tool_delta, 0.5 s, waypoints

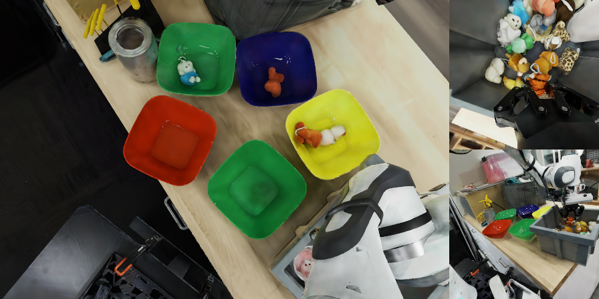R 349 786 -12, -2 100 0, -96 -2 28, 40. Camera 863, 0 98 19, 100 0 0

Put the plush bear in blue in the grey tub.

R496497512502500500519
